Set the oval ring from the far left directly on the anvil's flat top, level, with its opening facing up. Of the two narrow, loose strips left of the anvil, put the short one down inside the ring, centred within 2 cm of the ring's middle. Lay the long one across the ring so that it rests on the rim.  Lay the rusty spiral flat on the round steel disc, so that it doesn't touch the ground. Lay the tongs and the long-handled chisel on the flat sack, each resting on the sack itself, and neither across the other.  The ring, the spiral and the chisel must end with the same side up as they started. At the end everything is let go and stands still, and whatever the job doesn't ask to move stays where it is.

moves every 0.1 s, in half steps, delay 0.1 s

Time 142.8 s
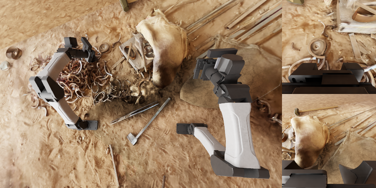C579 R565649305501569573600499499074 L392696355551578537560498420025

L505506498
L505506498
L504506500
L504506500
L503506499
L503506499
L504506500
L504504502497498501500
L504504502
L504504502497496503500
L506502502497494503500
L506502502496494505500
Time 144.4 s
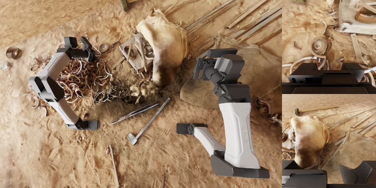C579 R565649305501569573600499499074 L392696356549579538563498423025

L507498505494494504500
L507500503494494504500
L507506499490492504500
L508514492487492505500
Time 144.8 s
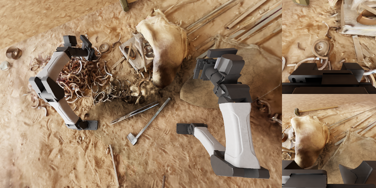C579 R565649305501569573600499499074 L391694358546579541565501424026

L508514492487492505500
L508520486485492505500
L509524484483494504500
L509526484481494503500
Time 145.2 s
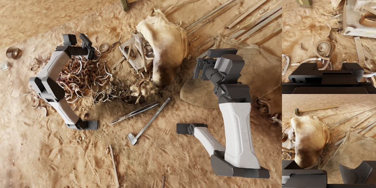C579 R565649305501569573600499499074 L391692359543579543567503426026

L511526485481494503500
L511532483480494502500
L514548473476494501500
L516560468474496500500
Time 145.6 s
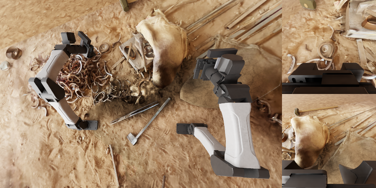C579 R565649305501569573600499499074 L390689362541579547569507428026

L517568464474498500500
L519570465474500500500
L519574465474500500500
L519578465474500500500
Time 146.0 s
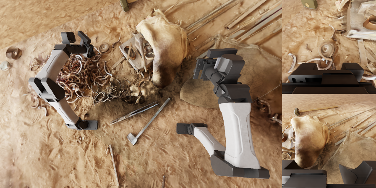C579 R565649305501569573600499499074 L390689362539579547570507429026

L519580465475500498500
L519580465475500498500
L519580465475500498500
L518580467475500498500
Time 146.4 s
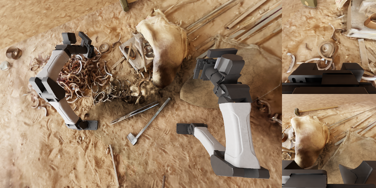C579 R565649305501569573600499499074 L390690362539579546571507430026

L518578467477502499500
L519576465477502499500
L519572465477502499500
L519568465477502499500
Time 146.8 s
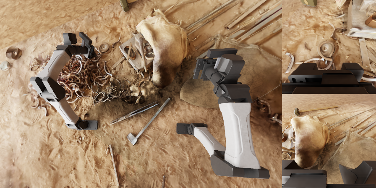C579 R565649305501569573600499499074 L390691362539580546571506430026

L518568467477502499500
L519568465477502499500
L516560468478500500500
L508550465478500500500
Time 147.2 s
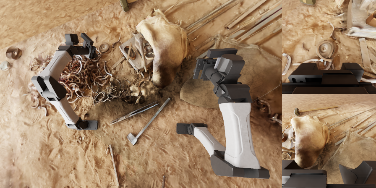C579 R565649305501569573600499499074 L391694362540580545570506429026

L501542468480498500500
L497532471483498499500
L497512481491498501500
L498494495
